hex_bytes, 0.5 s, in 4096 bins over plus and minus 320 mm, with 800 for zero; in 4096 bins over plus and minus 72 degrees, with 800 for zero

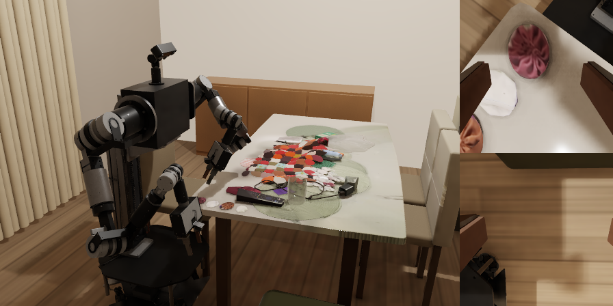R -128 821 1265, 20 98 -5, -35 2 -94, 74. L -103 733 1668, -46 88 -14, -31 -1 95, 57. Camera 839, 0 34 94, 100 0 0

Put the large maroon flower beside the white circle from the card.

8008008008008008000007E081776E80E7F07D238D
